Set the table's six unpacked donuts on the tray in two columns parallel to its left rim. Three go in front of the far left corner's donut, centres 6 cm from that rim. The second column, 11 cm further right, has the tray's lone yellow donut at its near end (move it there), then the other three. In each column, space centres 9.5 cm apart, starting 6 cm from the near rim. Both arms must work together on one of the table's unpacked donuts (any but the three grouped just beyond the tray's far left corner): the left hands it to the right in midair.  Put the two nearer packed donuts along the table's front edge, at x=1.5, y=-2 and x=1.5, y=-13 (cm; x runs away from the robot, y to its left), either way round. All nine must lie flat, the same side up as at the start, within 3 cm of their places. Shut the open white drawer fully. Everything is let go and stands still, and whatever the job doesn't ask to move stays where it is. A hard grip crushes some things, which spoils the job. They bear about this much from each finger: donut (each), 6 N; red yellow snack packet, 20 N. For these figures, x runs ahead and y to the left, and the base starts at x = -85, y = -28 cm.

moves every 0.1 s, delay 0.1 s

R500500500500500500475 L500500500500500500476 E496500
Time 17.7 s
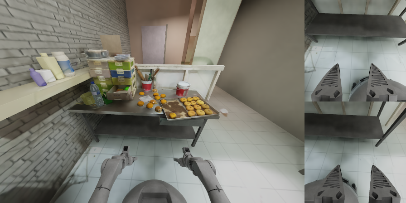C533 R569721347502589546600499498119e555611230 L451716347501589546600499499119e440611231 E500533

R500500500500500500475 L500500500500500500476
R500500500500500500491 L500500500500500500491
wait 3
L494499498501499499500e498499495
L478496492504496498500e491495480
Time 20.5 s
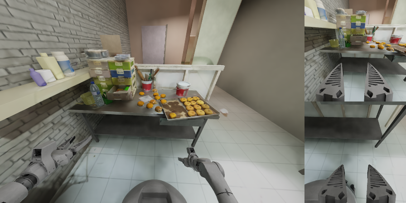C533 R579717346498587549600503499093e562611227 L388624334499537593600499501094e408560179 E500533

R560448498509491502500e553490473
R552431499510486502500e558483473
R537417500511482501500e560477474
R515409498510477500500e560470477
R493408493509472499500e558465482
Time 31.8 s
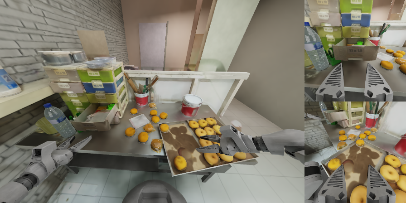C533 R576635332445572542562501578093e617582211 L387625333499537593600499502094e407560179 E500535

E500610
E500566
E500516
hold
hold
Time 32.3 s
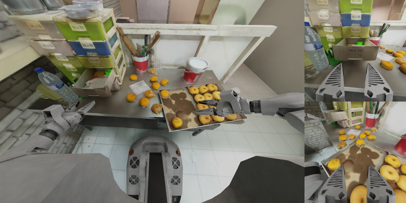C553 R575622328446572543563501578093e615569206 L386612331499537593600499501094e403549179 E500554

L501501511501500499500e495506507
L505504538502500497500e480519528
L509506570502500496500e464529554
L509500591e455527575
L504489595501502502500e457516582
L498482583500502505500e466504575
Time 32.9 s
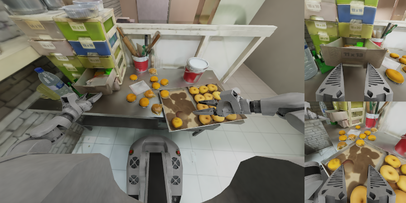C553 R575622328446572543563501578093e615569206 L389616362501537593600495501094e392557198 E500554

L494480555500500506500e479497550
L496487525501500503500e491497522
L499495507
hold
hold
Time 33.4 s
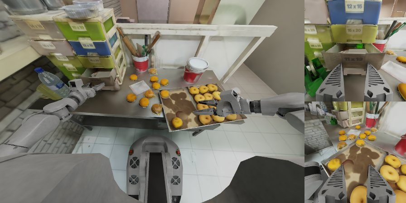C553 R575622328446572543563501578093e615569206 L388611376499537593600500501094e385557215 E500554

hold
L500500504e500502503
L498502513e500507512
L497504526e501513523
L496503537500499500500e502517533
L496499546e502516541
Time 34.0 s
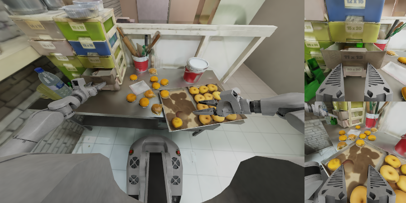C553 R575622328446572543563501578093e615569206 L388614382500538593600498501094e385560221 E500554

L496494551e502513545
L495489551e502509545
L496485546e502505541
L496484538502500502500e502501533
L496487524e501500521
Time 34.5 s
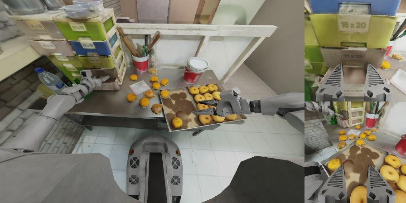C553 R575622328446572543563501578093e615569206 L388614404500538593600498501094e386566241 E500554

L496492511e500499509
L498498503
L498498501
L498498501
L498499501
L498499500
L498499500
L498499501
L498499501
L498499500
L498499500
L498499500
L498499500
L498499500
L498499495e499500495
L499499482e499500482
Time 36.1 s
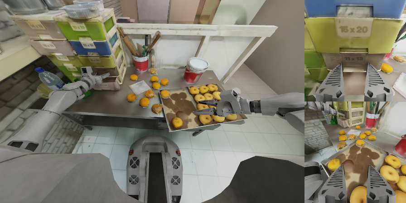C553 R575622328446572543563501578093e615569206 L388611408500537593600499501095e387566244 E500554

L502501467e499500468
L504505457e499498459
L504507458e499496461
L504507470e500496473
L503506485e500498488
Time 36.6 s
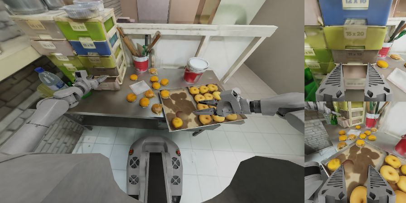C553 R575622328446572543563501578093e615569206 L387609393499536593600500501095e386564231 E500554

L501503495
hold
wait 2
L512499503500503500500e499498503
L542497509501511501500e495494511
L581495513502522501500e492487521
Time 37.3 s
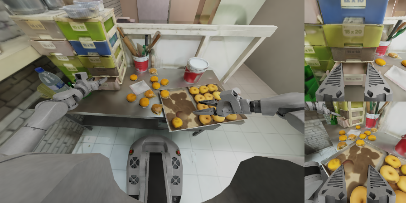C553 R575622328446572543563501578093e615569206 L395610392505537593600500494095e385562231 E500554

L608494508502530503500e489481529
L619500492501534504500e488475534
L618508472499537505500e489469535
L603517452497538506500e490466533
L579524438495535507500e492465529
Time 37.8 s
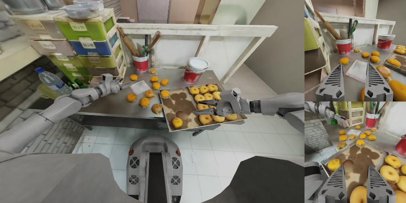C553 R575622328446572543563501578093e615569206 L450615384553540575581502442095e381553243 E500554

L552528432494531507500e494465524
L530526434494526507500e496469519
L511519449496518506500e498475512
L503512468497511504500e499484507
L500505487499505502500e500493503
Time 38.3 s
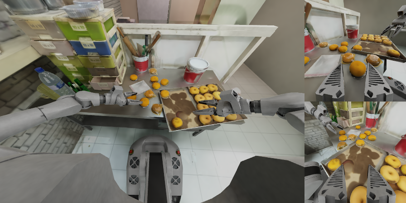C554 R575622328446572543563501578093e615569206 L472628353576552540547499412095e379539253 E500554

hold
L499502500
L498502499
L499502499
L499502499
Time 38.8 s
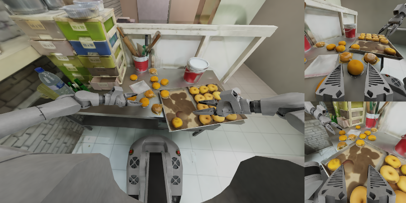C554 R575622328446572543563501578093e615569206 L472628352576552538545500411095e379538254 E500554

hold
hold
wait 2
L501509503e501510500
L506530507500499500500e506533503
L516543511e512548506
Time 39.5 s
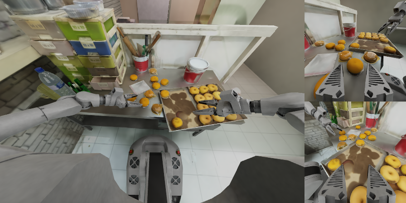C554 R575622328446572543563501578093e615569206 L472635352576554538545500410095e380542255 E500554

L522533510e513541508
L514511508e507519505
L504500506
L499499503
hold
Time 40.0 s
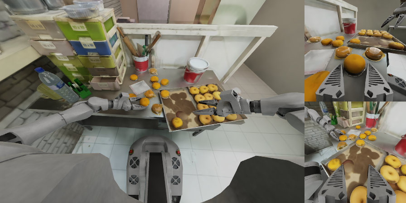C554 R575622328446572543563501578093e615569206 L478644354576552538545499411095e383553256 E500554

hold
hold
L499500501500500500474
L499500501500500500474
L500500500500500500491
hold
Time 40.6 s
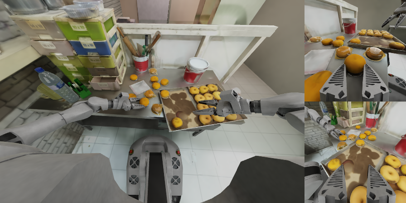C554 R575622328446572543563501578093e615569206 L477644354576553538545500411069e382552257 E500554

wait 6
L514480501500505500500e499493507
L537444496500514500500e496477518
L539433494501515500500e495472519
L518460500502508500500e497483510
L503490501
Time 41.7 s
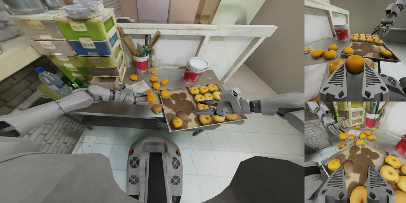C554 R575622328446572543563501578093e615569206 L490625352581552526530500405069e382546261 E500554

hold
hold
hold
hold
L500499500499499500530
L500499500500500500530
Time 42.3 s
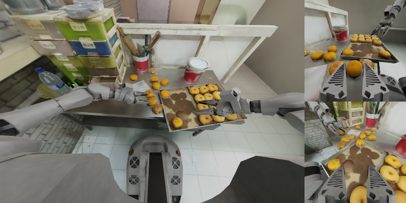C554 R575622328446572543563501578093e615569206 L489625352581553526530499405083e382545262 E500554

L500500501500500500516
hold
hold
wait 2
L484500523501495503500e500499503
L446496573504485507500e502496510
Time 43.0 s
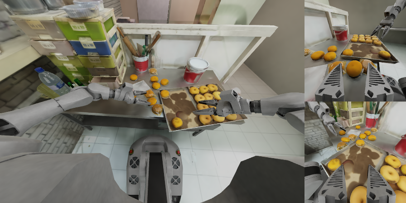C554 R575622328446572543563501578093e615569206 L488625353581553526531500405099e382545263 E500554

L415487607506478509500e503494516
L426482589505481507500e503494515
L465486543503491503500e501497507
L492494512
L499499502
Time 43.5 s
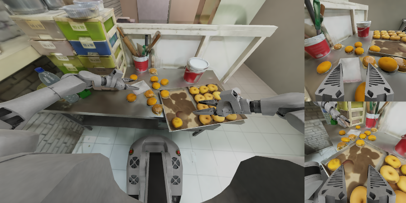C554 R575622328446572543563501578093e615569206 L462621386566558548553509416099e382543267 E500554

hold
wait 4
R498502502e500501502
R493505507500502502500e497505503
R486509515501505503500e493511504
R479511522502508504500e489516506
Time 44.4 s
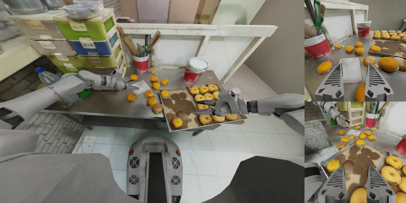C554 R573624330446571544564501577093e614571207 L462621386566558548553509416099e382543267 E500554

R470512525502508505500e485520508
R463512528502509506500e482523511
R458511531502510506500e479525513
R452510530502509505500e477526516
R446507528502508505500e475525518
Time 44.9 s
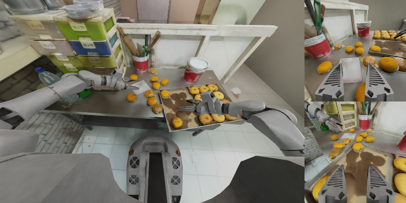C554 R553633344448565555576506565093e604582212 L462621386566558548553509416099e382543267 E500554

R442503525502507504500e474524520
R440499521502505502500e474522522
R439494516502504501500e474520523
R441489513503503501500e475517523
R444486509503501500500e477514522
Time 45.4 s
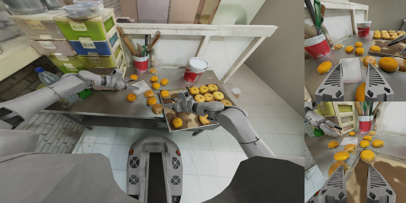C554 R525636352451563561581508558093e593592221 L462621386566558548553509416099e382543267 E500554

R450484505503500499500e479512521
R457482503504499498500e482509519
R465484500504498498500e486506515
R474487500503499499500e490504512
R485491501e494503508
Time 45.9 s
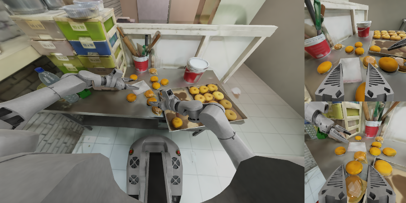C554 R503630352452561563581502558093e584597229 L462621386566558548553509416099e382543267 E500554

R493495500e497501504
R497498500
R498499499
R498500499
R498500499
R498500499
hold
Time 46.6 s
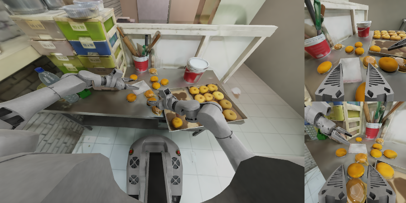C554 R500628353453560564581502558093e583597231 L462621386566558548553509416099e382543267 E500554

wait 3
R497509504e501500501
R492529511e501500503
R491544518e501500503
R494538515e500500503
R500517509e500500502
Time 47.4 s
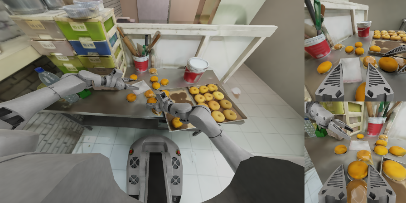C554 R496641356452561563581503559093e583597231 L462621386566558548553509416099e382543267 E500554

R502503505
R502500503
R502500503
R502499502
R502499502
R501500502
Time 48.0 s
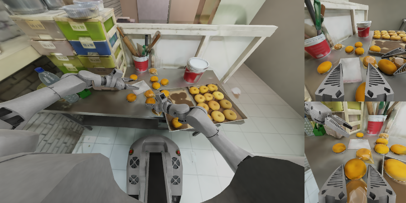C554 R496643357452561564581502559093e583597232 L462621386566558548553509416099e382543267 E500554

hold
hold
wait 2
R498500498e500500500
R493500495e497501498
R491500495e495501497
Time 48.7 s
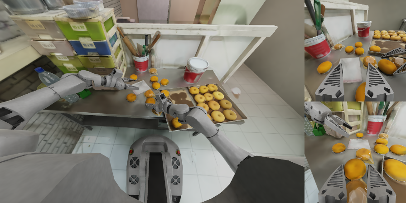C554 R495644357453561564581502559093e582598232 L462621386566558548553509416099e382543267 E500554

R495499497e496501498
R499500498
R499501498
R500501498
R500501497
R500501498
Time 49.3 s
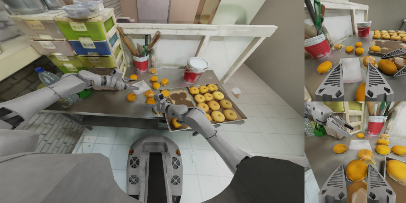C554 R494643356452560564581502559093e581598231 L462621386566558548553509416099e382543267 E500554

hold
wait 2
R501501499e502499500
R504501500e503499499
R503500499e503499498
R502499500e502499499
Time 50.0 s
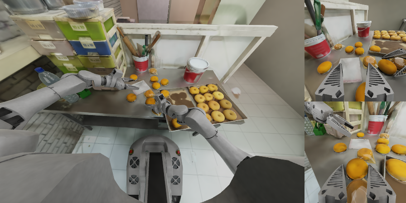C554 R495644355453561564581502559093e582598231 L462621386566558548553509416099e382543267 E500554

R501498501
R500497502
R500497502
R500497502
R500498502
hold
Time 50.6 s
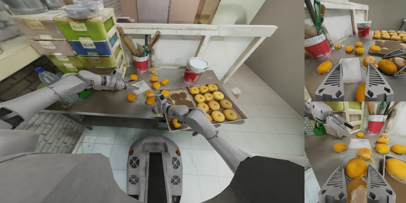C554 R495644356453561564581502559093e582597231 L462621386566558548553509416099e382543267 E500554

hold
hold
R500500500500499500483
R500500500500499500483
R501500501500500500494
hold
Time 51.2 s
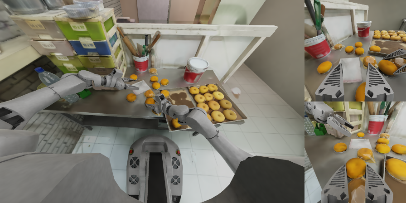C554 R495644355452561563581502559075e583597231 L462621386566558548553509416099e382543267 E500554

hold
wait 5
R500500500500500500510
R500500500500500500510
R500500500500500500506
hold
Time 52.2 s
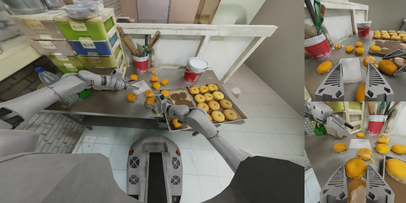C554 R495644356452560564581502559084e583597231 L462621386566558548553509416099e382543267 E500554

hold
hold
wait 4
R500500500500500500490
R500500500500500500490
hold
